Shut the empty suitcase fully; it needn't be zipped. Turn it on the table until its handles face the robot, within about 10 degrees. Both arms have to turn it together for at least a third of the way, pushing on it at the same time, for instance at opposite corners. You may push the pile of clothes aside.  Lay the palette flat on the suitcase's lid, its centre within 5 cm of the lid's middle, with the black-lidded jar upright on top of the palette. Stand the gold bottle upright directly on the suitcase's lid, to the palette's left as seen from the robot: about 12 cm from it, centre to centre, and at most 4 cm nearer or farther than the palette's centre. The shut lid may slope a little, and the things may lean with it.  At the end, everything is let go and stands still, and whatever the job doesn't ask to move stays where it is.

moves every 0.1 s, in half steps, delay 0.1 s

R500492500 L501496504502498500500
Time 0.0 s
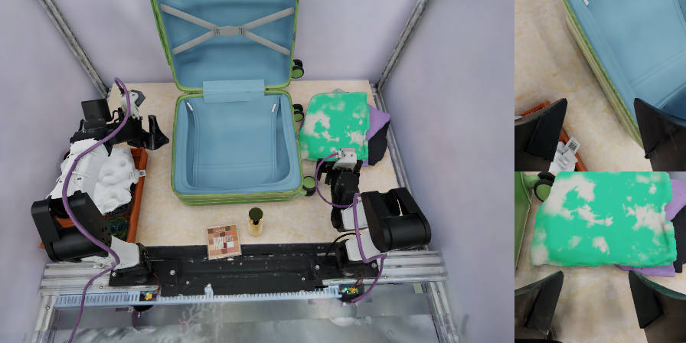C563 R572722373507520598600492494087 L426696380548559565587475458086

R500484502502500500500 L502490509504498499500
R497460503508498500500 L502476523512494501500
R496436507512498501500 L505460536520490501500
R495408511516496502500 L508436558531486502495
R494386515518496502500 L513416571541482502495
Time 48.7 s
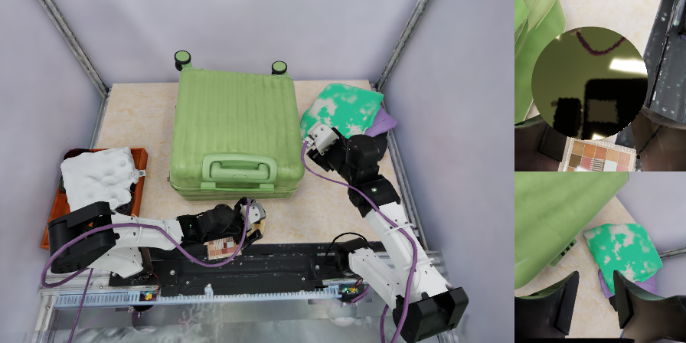C563 R552680363464539584566447553047 L506724316580550533538500407069

L526468513504498491460
L524472512504498491460
L524472512504498493460
L522474510504500493460
L520474509504500493460
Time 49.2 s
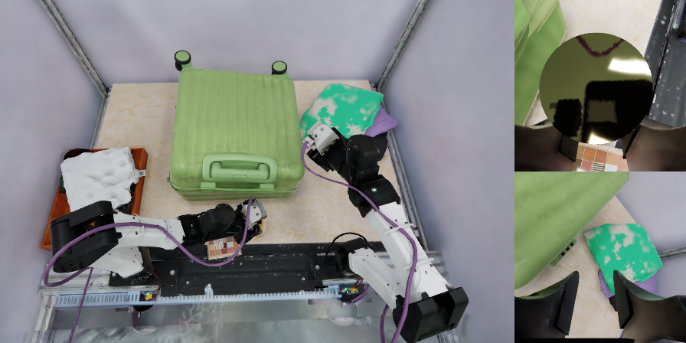C563 R552680363464539584566447553047 L507723316581549533538500407042

L518472509504500493460
L516468508504498493490
L513462507502498492490
L509448506502496492490
L503436505503496495490
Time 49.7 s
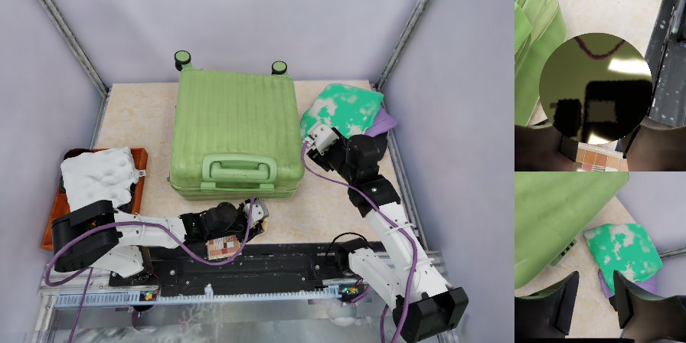C563 R552680363464539584566447553047 L509722317581549533537500407042

L501408504504492493490
L499388506504490491490
L494368507504486493490
L487362501501486496490
L482354498500484500490
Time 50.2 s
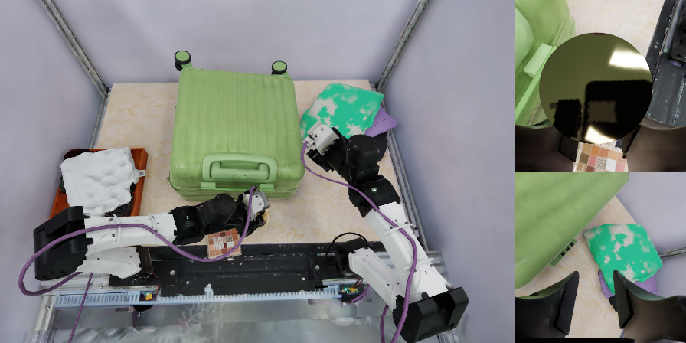C563 R552680363464539584566447553047 L509705319581546537541501409042

L476350496499482504490
L470352497497480505490
L466354498496480507490
L457370508496478507490
L450384518498476510490
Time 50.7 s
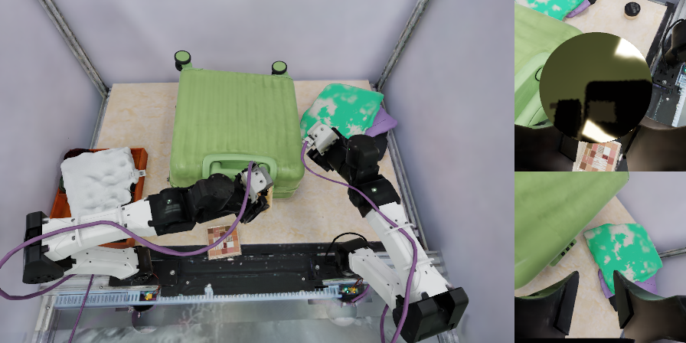C563 R552680363464539584566447553047 L509673320579543543548502412042

L442416541497472512490
L437444562497470514490
L424474590497466514490
L414488610497462512490
L412496620499464510490
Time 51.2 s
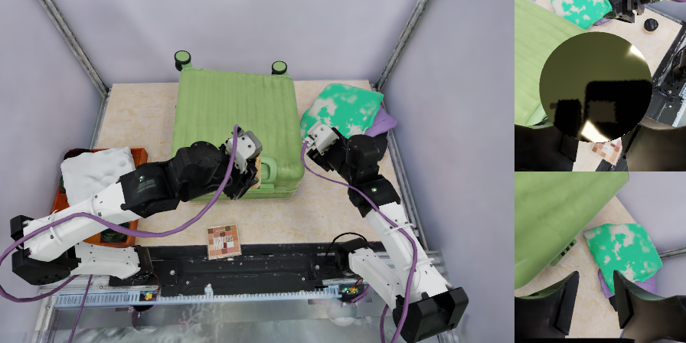C563 R552680363464539584566447553047 L500656330570546555561503421042

L417496624500468506490
L423494625503472505490
L428492624503474503490
L429488625506476501490
L431484625506478500490
